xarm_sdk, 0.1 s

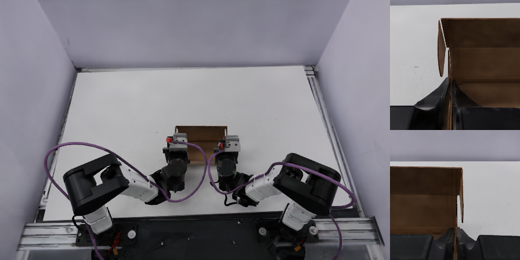R 294 -105 111, 100 -3 -8, -3 -100 0, 1. L 296 62 117, 100 -1 -7, -1 -100 0, 1. Camera -176 -4 969, 52 0 -85, -2 -100 -1
right.set_servo_cartesian([294.1, -104.8, 111.0, -179.1, -85.5, -2.6])
right.set_gripper_position(12)
left.set_servo_cartesian([296.3, 61.7, 117.3, -178.7, -85.8, -2.1])
left.set_gripper_position(13)

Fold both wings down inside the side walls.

right.set_servo_cartesian([294.2, -104.5, 109.0, -183.7, -85.1, 2.2])
right.set_gripper_position(0)
left.set_servo_cartesian([296.4, 64.3, 116.5, -173.0, -85.6, -7.3])
left.set_gripper_position(0)
